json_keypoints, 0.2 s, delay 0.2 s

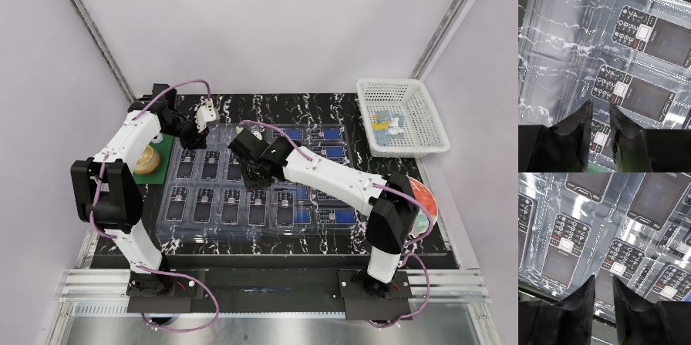R 250 44 149, 37 28 -89, 35 -93 -14, 16. L 408 202 152, 28 -61 -74, -95 -31 -11, 15. Camera -122 9 856, 51 2 -86, 1 -100 -2
{"right": {"points": [206.2, 10.6, 255.5, 244.2, 60.3, 151.6, 256.8, 27.3, 146.5]}, "left": {"points": [373.7, 275.7, 240.5, 391.0, 197.0, 149.9, 424.2, 207.7, 153.7]}}

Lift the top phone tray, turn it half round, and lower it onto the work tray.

{"right": {"points": [169.2, 54.5, 244.6, 207.4, 86.9, 134.2, 206.3, 52.5, 129.2]}, "left": {"points": [431.0, 258.2, 219.4, 421.6, 173.1, 133.5, 456.4, 171.7, 138.3]}}
